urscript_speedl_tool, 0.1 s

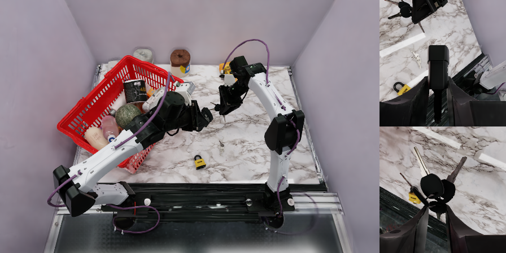R 169 820 521, -41 91 4, 88 38 30, 25. L 61 676 387, 71 46 54, 70 -59 -42, 24. Camera 973, 2 88 47, 100 -2 0

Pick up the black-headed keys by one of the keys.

speedl(in_tool([0.009, -0.066, -0.073, 0.31, 0.23, 0.60]), a=5) # right
rq_move(255) # right
speedl(in_tool([0.000, 0.000, 0.000, 0.00, 0.00, 0.00]), a=5) # left
rq_move(255) # left
